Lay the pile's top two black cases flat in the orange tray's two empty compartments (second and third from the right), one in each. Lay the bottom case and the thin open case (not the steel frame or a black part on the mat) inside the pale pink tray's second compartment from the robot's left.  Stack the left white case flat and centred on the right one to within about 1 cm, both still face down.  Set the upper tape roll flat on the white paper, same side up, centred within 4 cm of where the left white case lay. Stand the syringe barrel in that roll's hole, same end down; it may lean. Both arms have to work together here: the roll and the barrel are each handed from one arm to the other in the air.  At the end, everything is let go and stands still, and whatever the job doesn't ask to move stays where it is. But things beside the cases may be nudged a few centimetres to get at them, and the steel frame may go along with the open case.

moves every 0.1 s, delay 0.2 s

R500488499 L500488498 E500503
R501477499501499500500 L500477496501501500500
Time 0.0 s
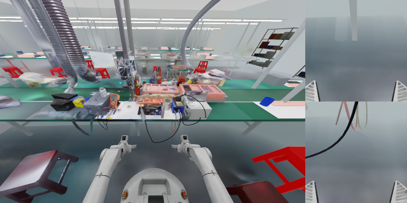C537 R567714351500586551600500500119e555611230 L448714351499585552600501500119e438610229 E500536

R503463493503497501500 L501465484502505499460
R505455488505496501500 L501459472504508499460
R508449484506495501460 L501456463504509499465
R507448482507494501460 L500456458504510499490
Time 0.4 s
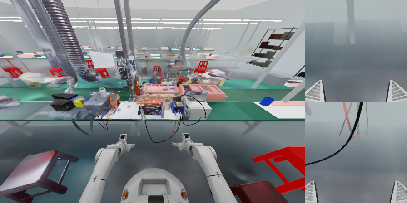C537 R568700350498583556600500503119e558610224 L448700347503583556600500494075e434607221 E500536

R508447481507493501460 L501455458504511499495
R506447481507493501464 L501454458505511499500
R506447482507493501472 L503453459505511498500
R505447482507493501493 L504454458505511498500
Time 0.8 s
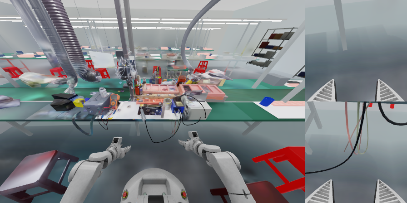C537 R571678345492576564599501512046e566607211 L448681333513578561598499480064e425597202 E500536

R505446483507494501500 L504454459505511499500
R504445484507493501500 L505455459504511499500
R504445484507493501500 L506455459504511498500
R504445484507493501500 L506454458504510498500
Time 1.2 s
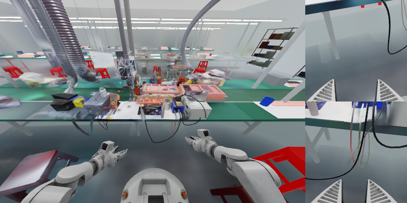C537 R574656340485569571598501520037e573602200 L448662319523573564594500466064e419579184 E500536

R502450486506494502500 L506458462504509498500
R501455488505495501500 L506461467503508498500
R499467493503497501500 L503469480501504499500
R497476496 L502476490
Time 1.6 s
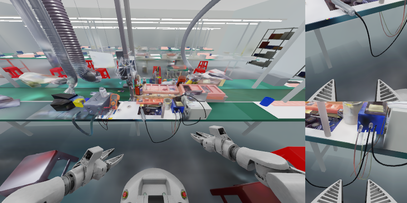C537 R576637335479563575596500527037e577598194 L449646307532569565589500455064e418561171 E500536

R498488498 L502487496
R498494501e504499500 L502496497
R499499500e503498498 L501500498
hold
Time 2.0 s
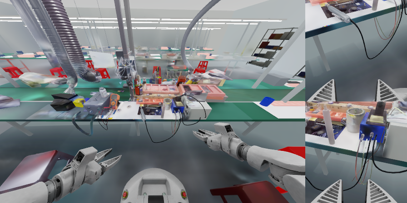C537 R576629334477562575596501529037e579597194 L450638303534568565588500453064e421553167 E500536

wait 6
B505502501
B509503501
B514505501
B518507501
B520508502
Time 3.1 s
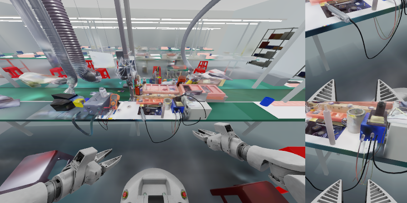C537 R576629334477562575596500529037e579597195 L450638303534568565589500453064e421553168 E500536

B520509502
B520509502
B520509501
B520509501
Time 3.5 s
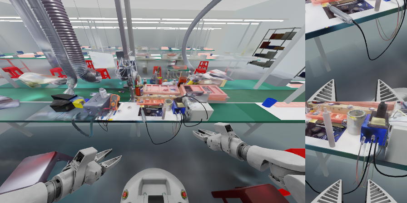C537 R574625335477562575596500529037e578593196 L448634304534568565589500454064e420549168 E500536

B521509501
B521509501
B521509502
B521509502
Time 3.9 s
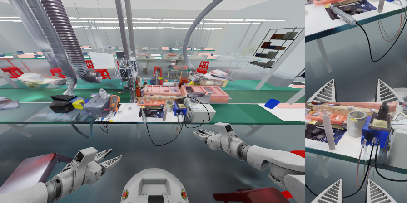C537 R575625335477562575596500529037e578593196 L449634304534568565589500454064e420548168 E500536

B521509502
B521509501
B521509501
B520509501
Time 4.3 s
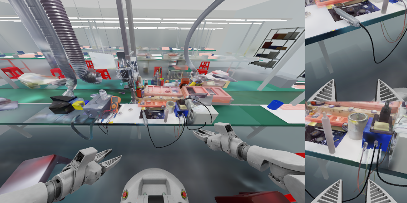C537 R575629336476562575595500530037e580596196 L450637304533568565589500454064e422552167 E500536

B520509502
B520509502
B520509502
B521509501
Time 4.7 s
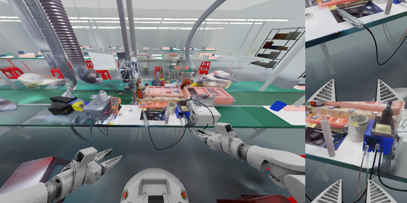C537 R572626334477562575596500528037e575594194 L446635303534568564588500453064e417549168 E500536

B521509501
B521509501
B521509501
B521509502
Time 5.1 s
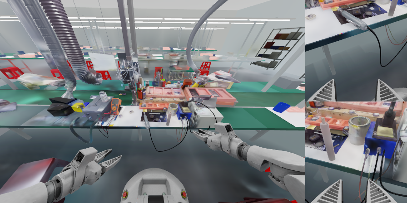C537 R572626335476562575595500530037e577594195 L447635302533568565589500455064e419549166 E500536

B521509502
B520509502
B520509501
B520509501
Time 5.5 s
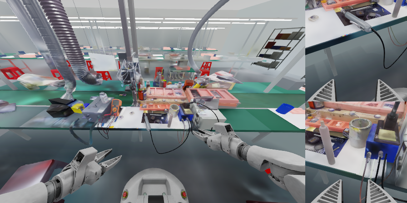C537 R573625335478562575596500528037e576593196 L447634305534568564588500453064e417548169 E500536

B520508501
B521508502
B521508502
B521509502
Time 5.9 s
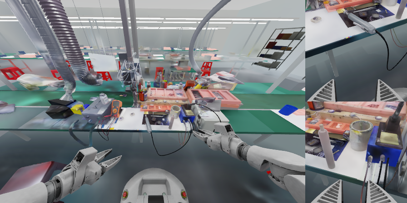C537 R573625337476562575595500530037e578593198 L448634305533568565589500454064e420548169 E500536

B521509501
B521509501
B521509501
B521509501
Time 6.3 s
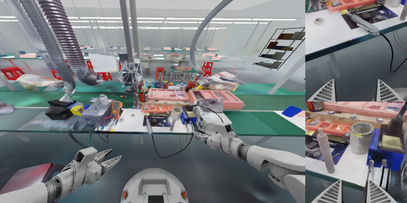C538 R574628334477562575596500529037e577596194 L448637302534568565589500454064e419551166 E500536

B521509502
B520509502
B520509502
B520509501
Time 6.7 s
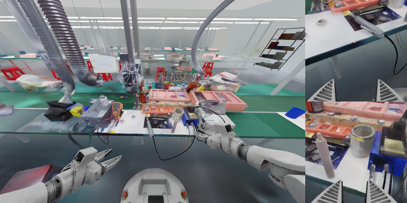C537 R573626335477562575596500529037e577594195 L448635303534568565589500454064e419549167 E500536

B520509501
B521509501
B521509501
B521509501
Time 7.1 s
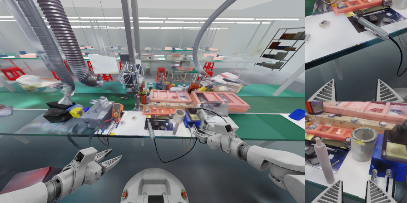C537 R575626337477562575596500530037e580594197 L450635305533568565589500454064e421549169 E500536

B521509502
B521509502
B521509502
B520509501
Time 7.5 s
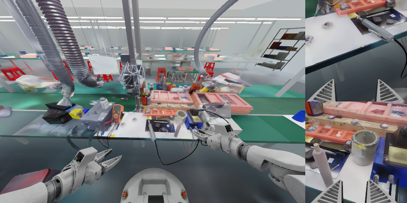C537 R573626334477562575596500529037e577594194 L447635303534568565589500454064e418549167 E500536

B520509501
B520509501
B521509502
B521509502
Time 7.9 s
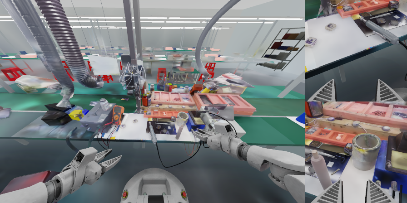C537 R575626336476562575595500530037e580593196 L449634303533568565589500455064e422549167 E500536

B521509502
B521509501
B521508501
B521508501
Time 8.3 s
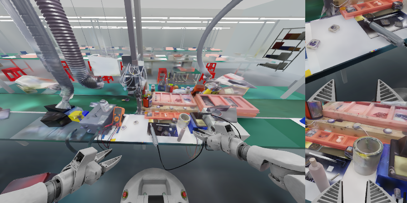C537 R572626334477562575596500529037e575593194 L446634303534568565589500454064e417549167 E500536

B520508501
B520509502
B520509502
B521509501
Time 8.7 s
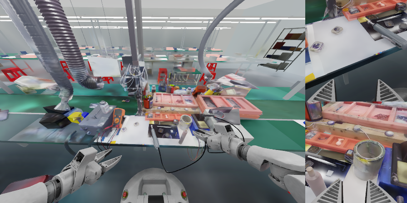C538 R575628337476562575595500530037e579596197 L449637304533568565589500454064e421551168 E500536

B521509501
B521509501
B521509502
B521509502
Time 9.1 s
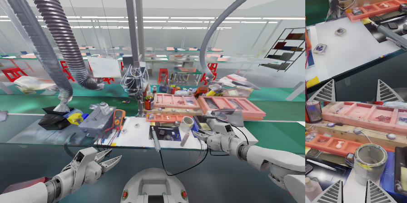C538 R576628334477562575596500529037e580596195 L450637303534568565589500454064e421552167 E500536

B521509502
B520509502
B520509501
B520509501
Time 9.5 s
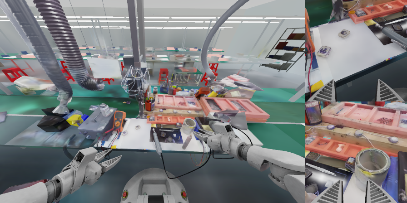C537 R574625337476562575595500530037e579593197 L448634304533568565589500455064e421548168 E500536

B521509501
B521509502
B521509502
B521509502
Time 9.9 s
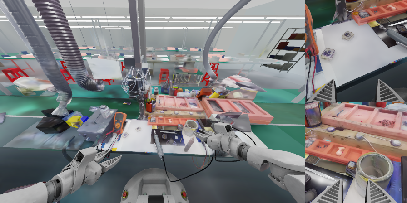C537 R575628335476562575595500530037e581596196 L450637302533568565589500455064e423551166 E500536

B521509501
B521509501
B521509501
B516507501
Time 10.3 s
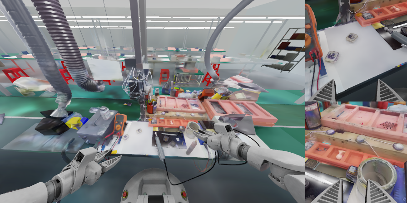C538 R573627335477562575596500529037e577595196 L448636304534568565589500454064e418550168 E500536

B511505501
B507503501
hold
hold
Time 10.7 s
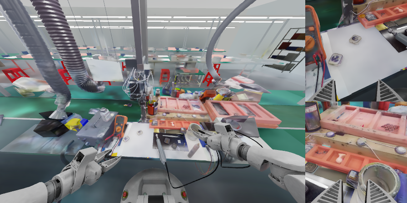C537 R574626335477562575596500529037e578594195 L448635304534568565589500454064e419549167 E500536

hold
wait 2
L501500505500507504500
L502501510499514508500
L502501515499517510500
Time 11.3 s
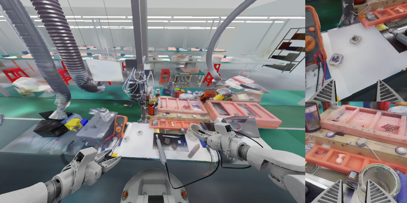C537 R574626335477562575596500529037e578594195 L449635303535569563587501451064e416550170 E500536

L501501516499517511500
L500501516500517511500
L500501516500517511500
L500501516499516511500
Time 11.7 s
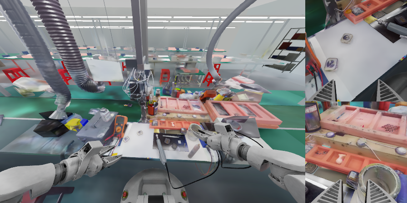C537 R574626335477562575596500529037e578594195 L450636308539575553573510432064e401554182 E500536

L500500516499516512500
L499500517500517512500
L499500517500517511500
L498500517500516511500
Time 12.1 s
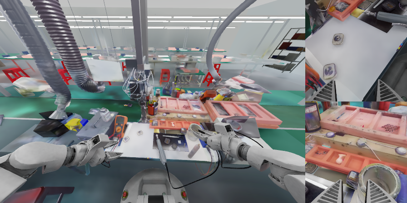C537 R574626335477562575596500529037e578594195 L451636313538582543554518418064e388553200 E500536

L499500517500516511500
L500501516499517511500e483476555
L499500517499517512500e487474555
L501500515499517511500
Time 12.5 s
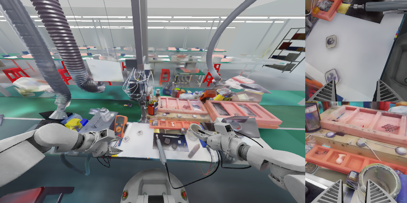C537 R574626335477562575596500529037e578594195 L451637318535588533531523408064e380546219 E500536

L501499516500517511500
L501499517500517511500
L501499516499517511500
L500499517499517511500e507478546
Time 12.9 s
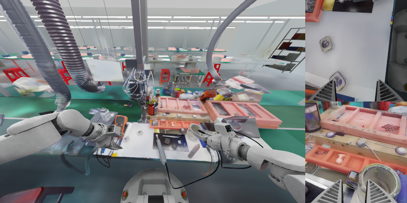C537 R574626335477562575596500529037e578594195 L452638323528593524506523403064e378537238 E500536

L500499517499517511500e505497542
L499489531503518511500e502520540
L500483538504520512500e503531542
L503482536505517510500e503526536
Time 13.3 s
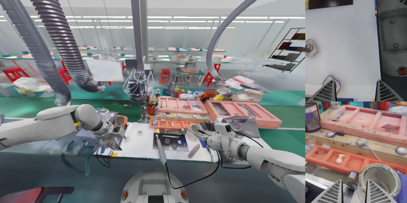C537 R574626335477562575596500529037e578594195 L451643322521597514487517402064e379534253 E500536

L506481536504518510500e506521541
L507481535504518510500e507503544
L504482534505515508500e507489540
L500482533505513508500e507479536
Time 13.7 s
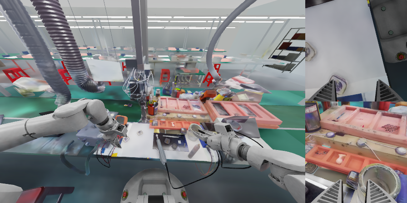C537 R574626335477562575596500529037e578594195 L452643326513599509468513406064e380539263 E500536

L498482532505511507500
L499483531505510506500
L500485527505508505500
L500487523504507504500
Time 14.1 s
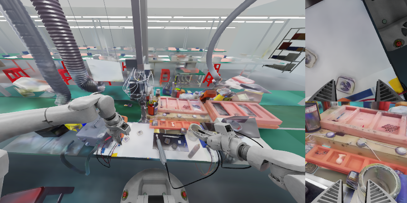C537 R574626335477562575596500529037e578594195 L453642330505600507452509413064e383535276 E500536

L500491518503506504500
L500493516502506504500
L500493514502505503500
L500493514502505503500
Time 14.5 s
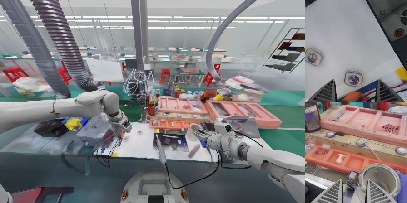C537 R574626335477562575596500529037e578594195 L453640334501600508444507417064e385530283 E500536

L499497509501504503500
L500496510502504502500
L500497509501503502500
L499499506500503502500e506488509
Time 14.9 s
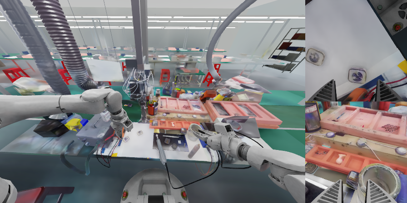C537 R574626335477562575596500529037e578594195 L453639337498600509439506421064e388526287 E500536

L499497507501504502500
L500494510502504502500
L500498507501504503500
L499499505500504503500e509487511
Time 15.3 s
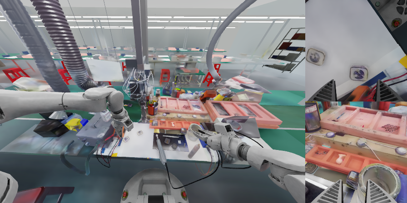C537 R574626335477562575596500529037e578594195 L453639339496600509436504424064e390523290 E500536

L499499505500504502500e509483511
L501493512502503502500
L501495510501503502500
L500499505500503502500
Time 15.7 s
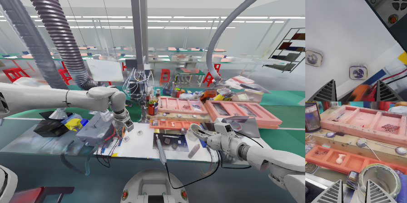C537 R574626335477562575596500529037e578594195 L453639340493599509432502427064e392520293 E500536

L499499502e505490505
L499499502e504490503
L500495506
L499498504
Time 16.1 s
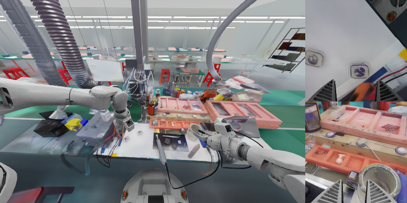C537 R574626335477562575596500529037e578594195 L453639340491599508430500429064e394518295 E500536

hold
hold
hold
hold
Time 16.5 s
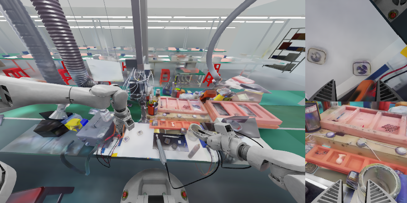C537 R574626335477562575596500529037e578594195 L453639341491599509430500429064e394517295 E500536

L499506499500500500494
L498511499500500500494
L496515499
L496516500e506495506
L497516499e508492507
L498508506
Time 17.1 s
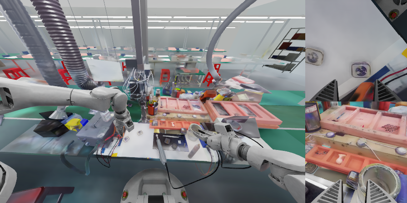C537 R574626335477562575596500529037e578594195 L452645339492599508430500429058e395518296 E500536

L498510504
L497514500
L496516499e506499506
L496516500e507497507
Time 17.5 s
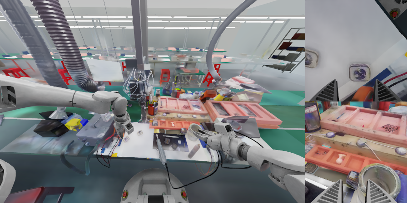C537 R574626335477562575596500529037e578594195 L451649341492599509430501428058e397517298 E500536

L499511504
L499512502
L498515498
L497516498
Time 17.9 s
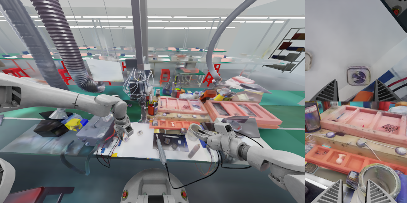C537 R574626335477562575596500529037e578594195 L450655341492599509430501429058e398518300 E500536

L498511500
L499510500e506500505
L500511500e507500506
L500506502
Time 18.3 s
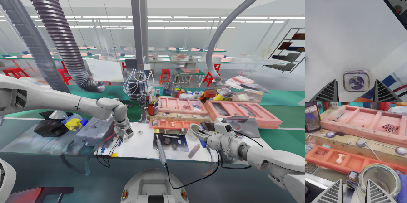C537 R574626335477562575596500529037e578594195 L449660340492599509430500429058e399520301 E500536

L500503501
L500504499
L500503498500501500489
L500502498500501500489
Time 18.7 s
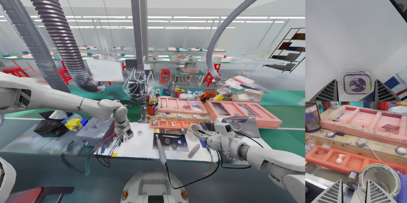C537 R574626335477562575596500529037e578594195 L449662341492599509430501429058e401520302 E500536

L501501499500501500490
hold
L501500500500501500494
L501500500500501500495
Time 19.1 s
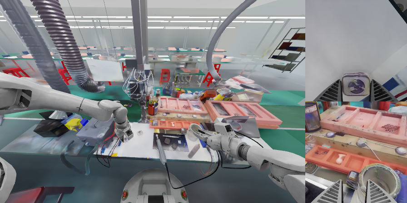C537 R574626335477562575596500529037e578594195 L449662340492599509430501429043e401520303 E500536

L500500500500500500490
L500500500500500500491
L500500500500500500491
hold
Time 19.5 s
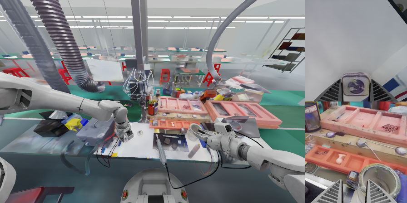C537 R574626335477562575596500529037e578594195 L449663340492599509429501429042e401520302 E500536

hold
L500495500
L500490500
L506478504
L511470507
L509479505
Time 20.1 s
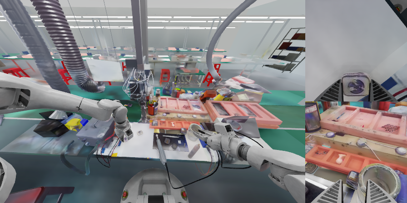C537 R574626335477562575596500529037e578594195 L449659341491599509429500429042e401519302 E500536

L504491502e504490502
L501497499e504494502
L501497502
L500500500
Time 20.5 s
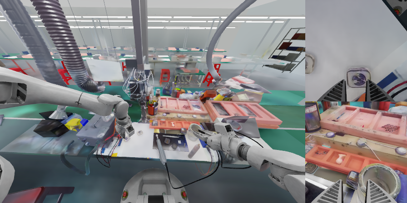C537 R574626335477562575596500529037e578594195 L452654342492599509429500430031e401516302 E500536

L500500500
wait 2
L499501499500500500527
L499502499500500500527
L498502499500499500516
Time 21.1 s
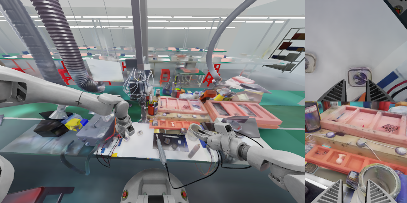C537 R574626335477562575596500529037e578594195 L452654342492599509429501430043e402515302 E500536

L498502499
L497503499
L498504498e504497503
L498504499e505496503
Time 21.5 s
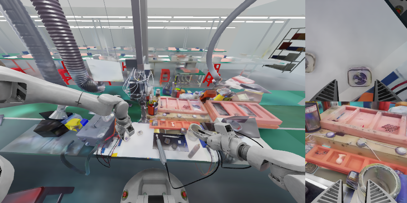C537 R574626335477562575596500529037e578594195 L451655342492599509430501429058e402515302 E500536

L499499502
L499499502
L499501500500499501500
L498502500
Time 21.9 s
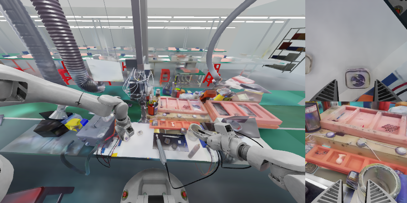C537 R574626335477562575596500529037e578594195 L451656341492599509429501429058e403514303 E500536

L498503499
L498503498
L499503498
L499503499
